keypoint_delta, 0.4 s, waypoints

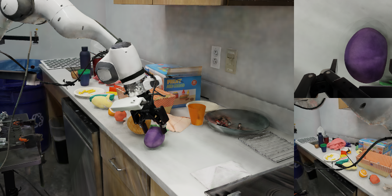R 33 456 1015, 35 94 2, -75 27 61, 84. Camera 508, 0 30 95, 100 0 0

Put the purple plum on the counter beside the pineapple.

R491476498497501502504498497
